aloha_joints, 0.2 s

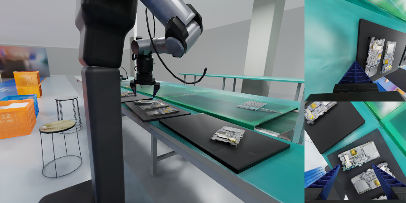R joints -48 -28 79 -120 -29 76 -45, 202 51 63, 18 37 -91, 82 -56 -7, 102. L joints -5 54 14 -43 83 81 135, 211 520 14, 20 -40 -89, 8 -90 43, 0. Camera -213 -724 232, 50 83 -23, 86 -52 0
[-0.088, 0.944, 0.251, -0.746, 1.445, 1.410, 2.361, 0.00, -0.844, -0.497, 1.372, -2.102, -0.503, 1.329, -0.790, 0.99]

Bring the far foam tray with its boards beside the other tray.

[-0.065, 0.936, 0.256, -0.791, 1.448, 1.411, 2.335, 0.00, -0.904, -0.456, 1.387, -2.029, -0.566, 1.252, -0.921, 1.00]
